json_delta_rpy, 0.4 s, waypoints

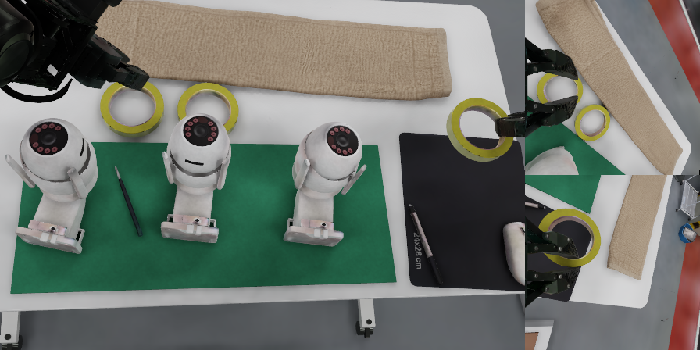R 516 -529 132, 48 13 -87, 27 -96 1, 16. L 609 76 109, 39 -37 -85, -68 -73 1, 33. Camera 152 -3 851, 35 -15 -93, -5 -99 14

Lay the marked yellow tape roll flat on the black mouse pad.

{"right": {"position": {"x": -19.5, "y": -79.1, "z": -62.9}, "rotation": {"roll": 0.0, "pitch": -0.1, "yaw": -0.4}, "grip": 0.00}, "left": {"position": {"x": 8.3, "y": 27.1, "z": -33.8}, "rotation": {"roll": 0.8, "pitch": 0.8, "yaw": 1.8}, "grip": 0.35}}
